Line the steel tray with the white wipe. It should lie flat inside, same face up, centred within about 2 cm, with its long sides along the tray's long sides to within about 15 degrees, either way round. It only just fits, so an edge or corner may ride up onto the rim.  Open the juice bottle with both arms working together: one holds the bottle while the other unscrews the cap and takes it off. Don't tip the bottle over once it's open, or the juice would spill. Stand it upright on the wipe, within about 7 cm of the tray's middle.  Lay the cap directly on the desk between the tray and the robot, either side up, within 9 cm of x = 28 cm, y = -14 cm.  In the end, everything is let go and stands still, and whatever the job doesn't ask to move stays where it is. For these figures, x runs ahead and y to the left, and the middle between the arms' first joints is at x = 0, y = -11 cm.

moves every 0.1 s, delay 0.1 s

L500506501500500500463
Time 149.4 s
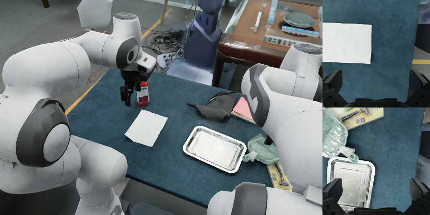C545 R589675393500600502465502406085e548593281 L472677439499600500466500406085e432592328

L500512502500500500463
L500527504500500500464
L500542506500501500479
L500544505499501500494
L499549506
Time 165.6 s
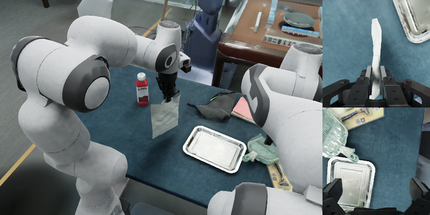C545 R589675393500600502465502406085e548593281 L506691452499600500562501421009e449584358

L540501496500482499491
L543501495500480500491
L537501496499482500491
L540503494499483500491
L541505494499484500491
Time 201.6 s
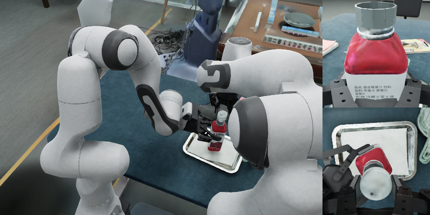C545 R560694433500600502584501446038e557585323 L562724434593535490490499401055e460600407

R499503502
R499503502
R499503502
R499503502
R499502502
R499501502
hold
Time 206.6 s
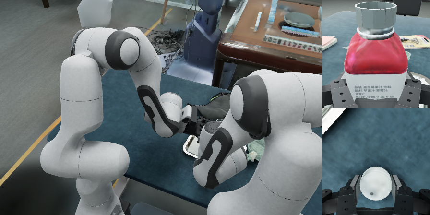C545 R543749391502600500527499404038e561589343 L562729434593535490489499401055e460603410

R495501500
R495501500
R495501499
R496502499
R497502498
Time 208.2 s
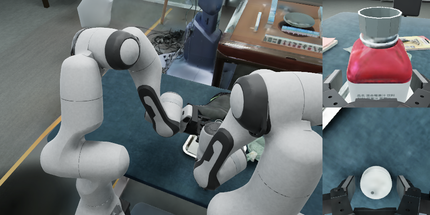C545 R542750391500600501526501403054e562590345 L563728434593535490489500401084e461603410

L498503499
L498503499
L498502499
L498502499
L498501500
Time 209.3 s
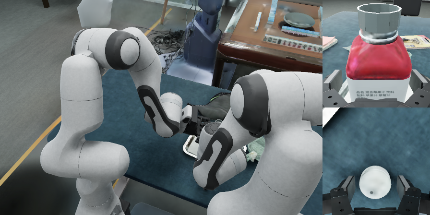C545 R542750391500600500526501403054e561590344 L562729434593535490489499401084e460603411

R502470500 L470490502
R505459499e455484425 L461486502
R507454497501499496500e453485414 L456481501
R505453497501498496500e458489412 L458479499
R501460498502498496500 L468481497
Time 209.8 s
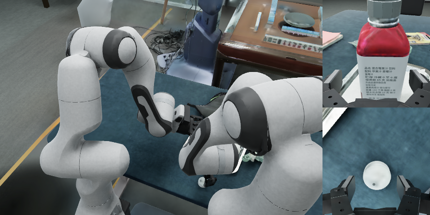C545 R542742391497600499524500403054e555587333 L554729436593535492492500400084e458602409

R499467498502498496500 L474482495
R499476496 L478483494498503501500
R498482496 L480484494498503501500
R497485496 L481485494498503500500
R496489497 L485487494498503500500
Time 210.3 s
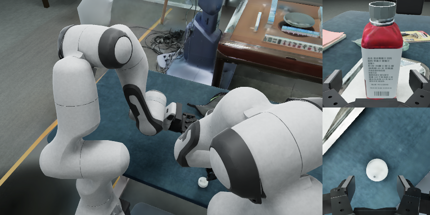C545 R543732391501600502526502403054e546585314 L546726437593535493492501400084e455598405

R496489497 L485488494498503500500
R495489497 L485488494497503501500
R495488497 L485488495497503501500
R495487498 L485487495498503501500
R495487498 L486487495498502500500
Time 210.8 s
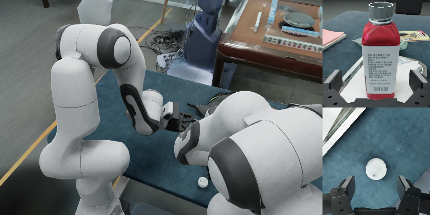C545 R543730391501600502526501403054e546586310 L543726437593535492491501400084e454597403

R495489499 L488488494498502500500
R494491499 L490489494498503500500
R494493498 L491489494498503501500
R494494498 L492489494498503501500
R494495498 L493490494498503501500
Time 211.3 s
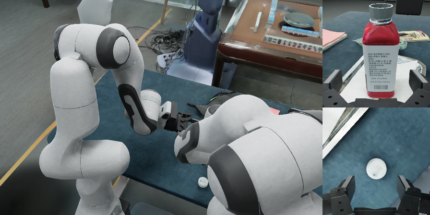C545 R543728391502600502526502403054e545586307 L542725437594534493492501400084e453596402

R494495498 L493490494498503501500
R494495499 L493491495
R496496500 L495493497
R497497501 L497496498
R498498502 L500499498
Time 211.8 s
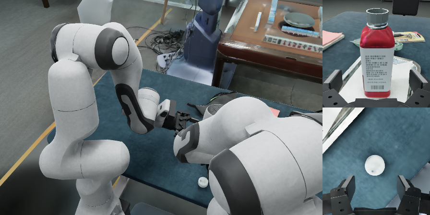C545 R542727390501600501527501404054e545586305 L540723436593535490489500401084e453594399

L502501499
L502502500
L503502500
L503502500
L502502501
L502502501
L501502502
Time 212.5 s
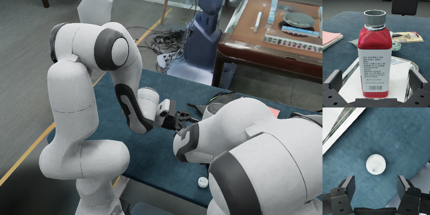C545 R542726391501600502527501404054e545586304 L540722435593535490489500401084e453594398

L501502502
L501502502
L501502502
L501502502
L501502502
L501502502
L501501502
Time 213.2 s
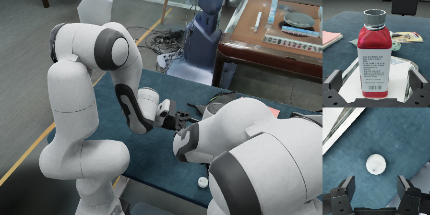C545 R542726391501600502526501404054e545586305 L540722435593535489489499401084e453594398

L501501502
hold
hold
hold
hold
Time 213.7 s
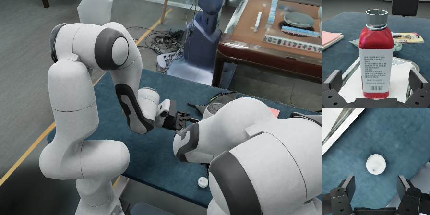C545 R542726391501600501526501403054e545586305 L540722436593535490489499401084e453594399

hold
hold
hold
hold
hold
hold
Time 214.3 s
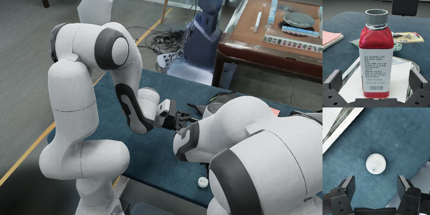C545 R542727391500600501526501403054e545586306 L540723436593535490489499401084e453594399

hold
hold
hold
hold
hold
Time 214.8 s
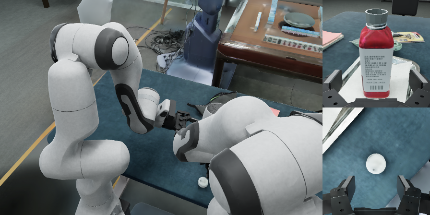C545 R542727391500600501526501403054e545586306 L540723436593535490489499401084e453594399

hold
hold
hold
hold
hold
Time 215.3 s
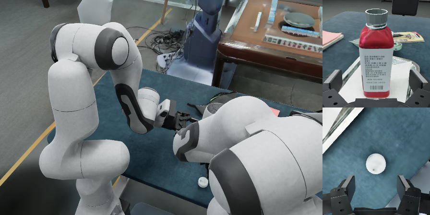C545 R542727391500600501526501403054e545586306 L540723436593535490489499401084e453594399

done
